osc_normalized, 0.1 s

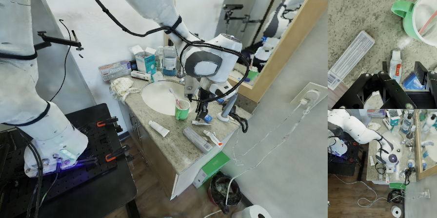R 570 -167 71, -8 5 -100, 65 76 -1, 51. Camera 209 -441 518, 37 61 -70, 86 -50 1

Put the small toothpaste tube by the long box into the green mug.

[0.000, -0.002, -0.056, -0.007, -0.010, 0.050, -0.16]
